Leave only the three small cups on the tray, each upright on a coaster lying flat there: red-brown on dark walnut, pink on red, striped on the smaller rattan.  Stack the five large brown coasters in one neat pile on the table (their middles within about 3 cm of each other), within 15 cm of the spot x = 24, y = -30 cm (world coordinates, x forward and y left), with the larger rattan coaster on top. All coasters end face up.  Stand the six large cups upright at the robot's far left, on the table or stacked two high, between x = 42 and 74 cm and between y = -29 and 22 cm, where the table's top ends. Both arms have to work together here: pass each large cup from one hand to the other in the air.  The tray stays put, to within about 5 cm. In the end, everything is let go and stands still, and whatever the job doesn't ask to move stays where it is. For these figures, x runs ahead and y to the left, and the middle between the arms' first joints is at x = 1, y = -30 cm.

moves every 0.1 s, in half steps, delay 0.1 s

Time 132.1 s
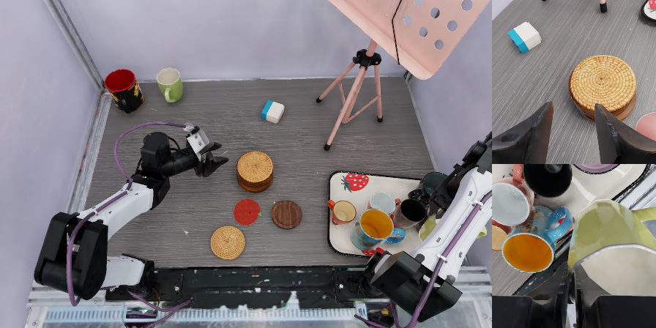C560 R603681325518597516566500425006 L481694373588517545543514411042

R500492500 L584500351482558514500
R500494500 L577488371486552512500
R500494500 L569476390491546509500
R500496500 L553476420493534507500
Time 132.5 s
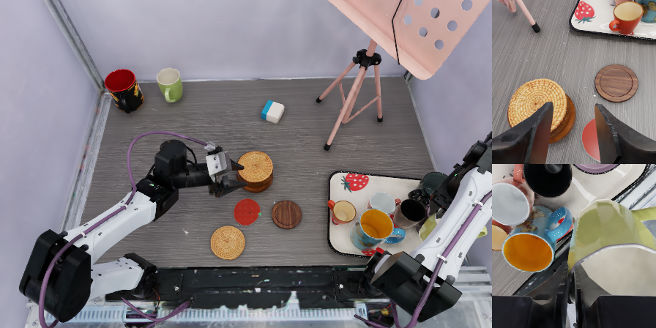C560 R603681325519597517566500425006 L495689353596519518516516403042

L539480439494526505500
L521492463491514506500
L509502477488508506500
L502512484487506508500
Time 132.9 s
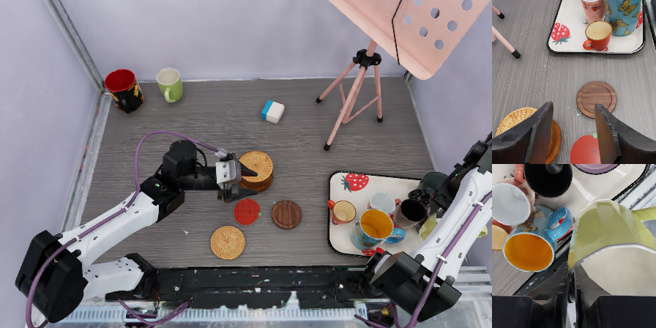C560 R603681325519597517566500425006 L501684346598517508504519402042

L499512484487504508500
L500512486487504508500
L500512486487504508500
L499512487487504508500
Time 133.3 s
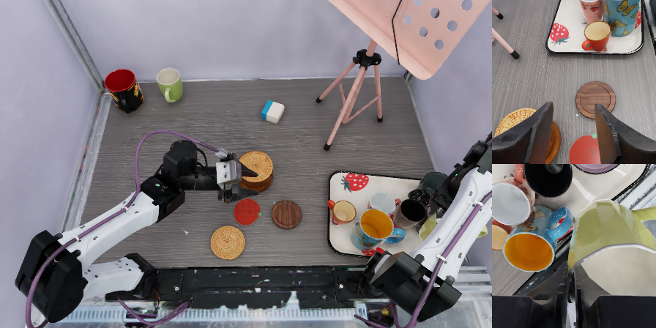C560 R603681325519597517566500425006 L502684346598518507503519402042

L498514489488504506500
L497516490490502507500
L497516493492500504500
L500510497
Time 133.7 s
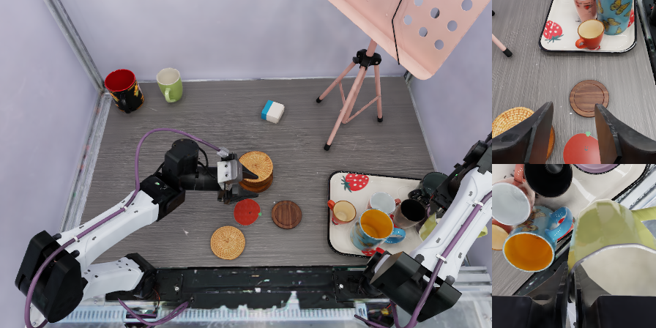C560 R603681325519597517566500425006 L502685344598520505502515401042

L500504500
L500504503
hold
L500504503
L499504502
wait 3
L500504503
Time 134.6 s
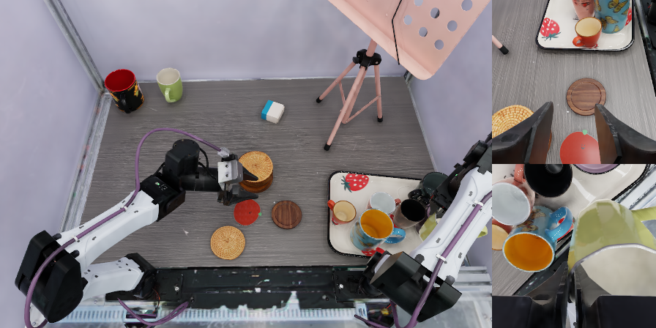C560 R603681325519597517566500425006 L501685344598521504501514401042

L500504503
L499504502
L500504500
L498504499
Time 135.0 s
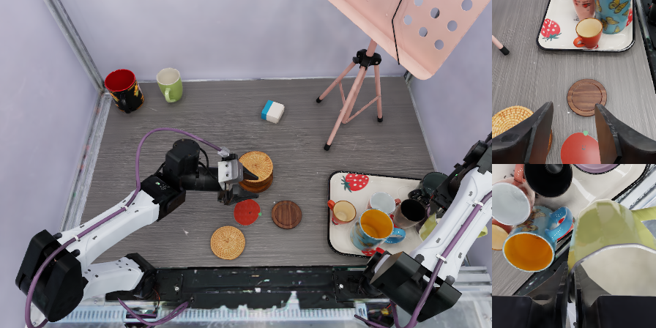C560 R603681325519597517566500425006 L502685344598520504501514401042

R493498503500482497494 L498504499
R484496506502464494494 L498504499
R470492511504444491494 L498504499
R459490513507430487494
R451492517508422486494
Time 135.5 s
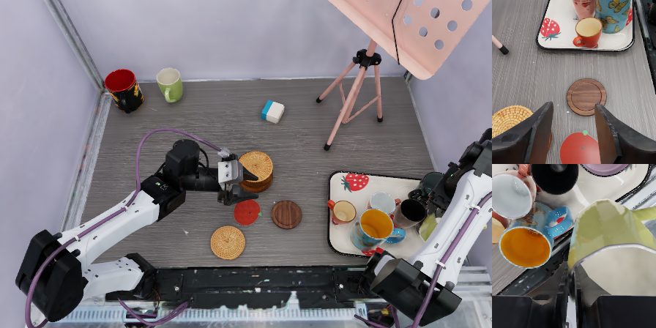C560 R601680325519596521577499436006 L502686344598521504501514401042

R448492517508418486494
R446496518508418486494
R447498519508418486494
R447498519506418485494
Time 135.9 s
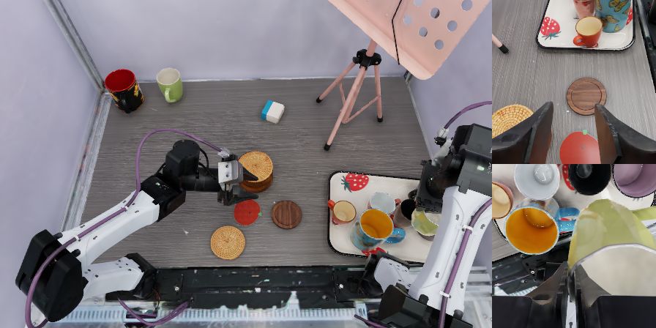C560 R592676327515593534596495471006 L502686344598521505502514401042

R448500522506418485494
R448500524507418483494
R449498527510418483494
R447496529511418481494
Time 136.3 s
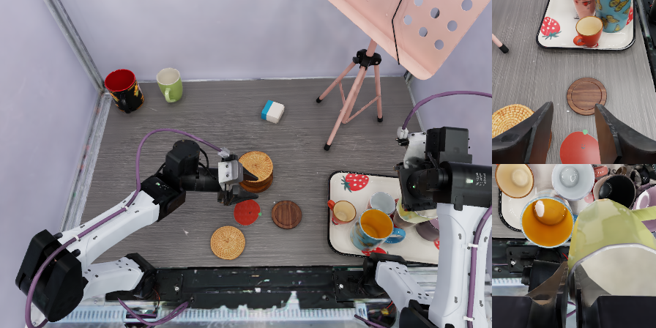C560 R583675329505590543598489514006 L501686344598521505502514401042

R447494533514418480494
R446496538516416482494
R445496542518416481494
R443502543517414483494
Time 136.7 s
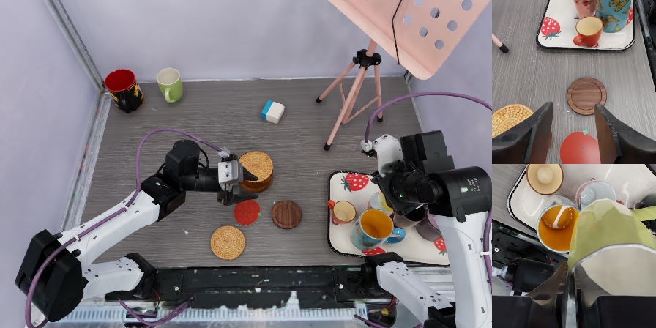C560 R575673330491589545582481554006 L501686344598521505502514401042

R435508542516410484494
R431520542513410485494
R426530538510408485494
R424538537508406486494
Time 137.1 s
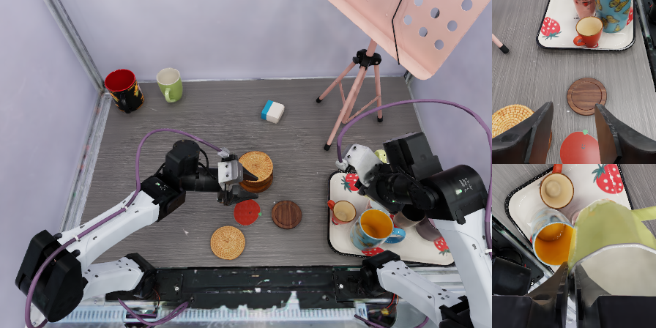C560 R567674333479588543551472581006 L501686344598521505502514401042

R423540536506406485494
R422544537506406485494
R420546533505406486494
R420546529504406488494
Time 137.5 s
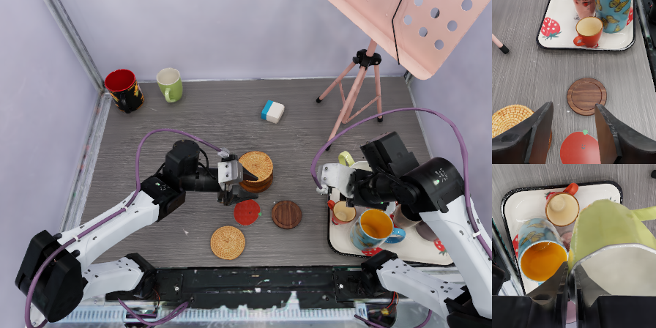C560 R559679335471590531509470595006 L501686344598521505502514401042

R421548527504406488494
R422548523504406488494
R423550521504404488494
R424552517501408488494
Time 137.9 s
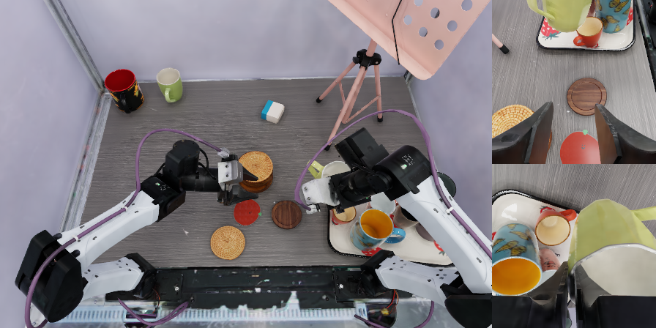C560 R550684339469594516466473590006 L501686344598521505502514401042

R426552514499410487494
R434550510497420490494
R439548506494430491494
R453538503493452495494
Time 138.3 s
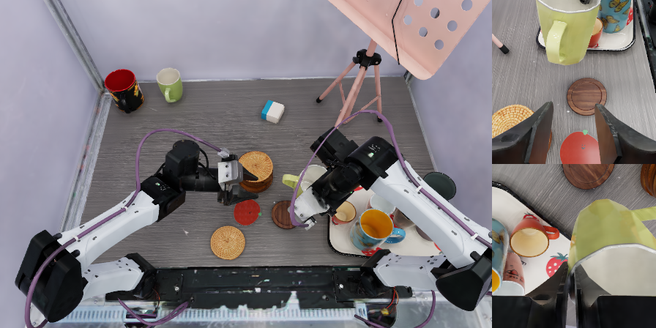C560 R541691341474597503432480570006 L501686344598521505502514401042

R460530501492470497494
R470518498494484501494
R475510497498490503494
R478504497498494506494
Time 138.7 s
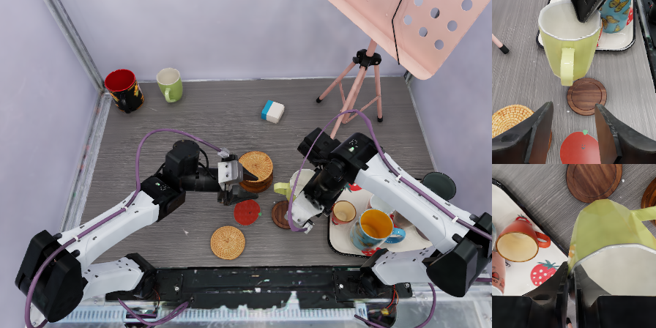C560 R538695342479598497422485561006 L501686344598521505502514401042

R481504496498494506494
R481504496498496506494
R481504496498496506494
R483504496498496506494
R488504496
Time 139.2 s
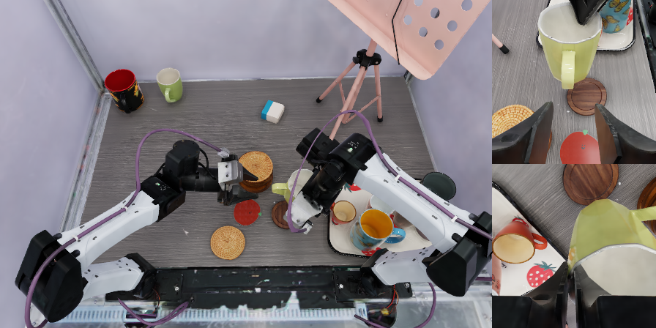C560 R537695342478597497421484559006 L501686344598521505502514401042

R493504495
R498506496
R500506497
R502506497
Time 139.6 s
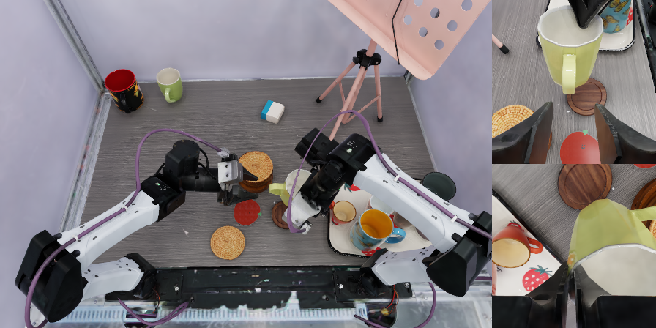C560 R535695342475597496421482559006 L501686344598521505502514401042

R504506498
R504504498
R504504498
R504504498
R504504498
R504504498
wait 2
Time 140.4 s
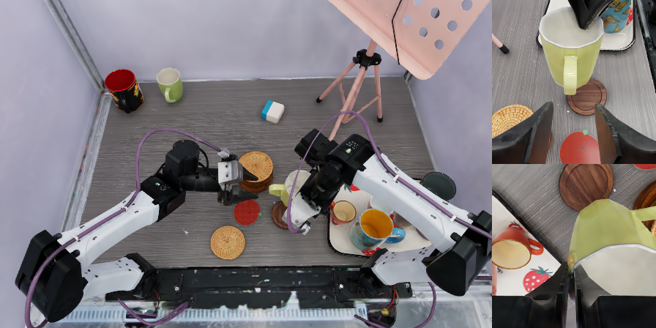C560 R535695342476597496421483559006 L501686344598521505502514401042

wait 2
L516496516509498494500
L531492529519496487500
L548522539518494486500
L557556543513494489500
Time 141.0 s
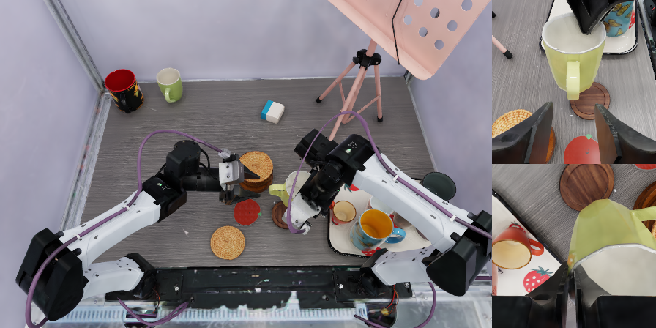C560 R535696342476597495421483559006 L504685345598518505502518402042

L558576536502494497500
L556574528497494500500
L548552515497496500500
L541540505496500502500
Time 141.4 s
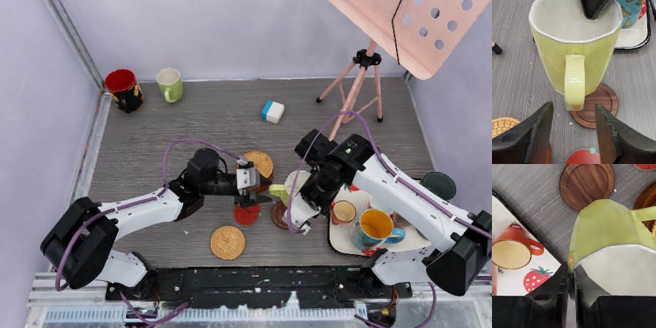C560 R535696342476597495421483559006 L512699348598521505502515401042

L525518506
L515504510
L510492514
L508488516
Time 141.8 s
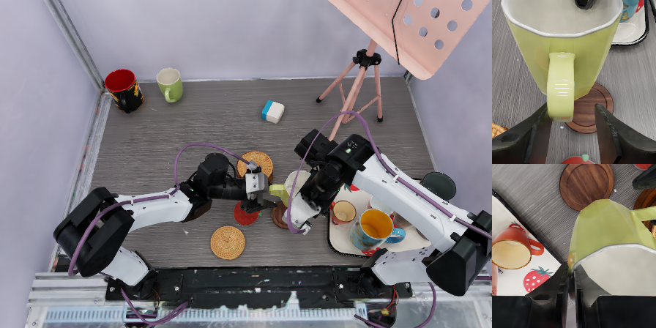C560 R535696342476597495421483559006 L514704346597523503500512401042

L508490516
L508490516
L508490513
L506490512
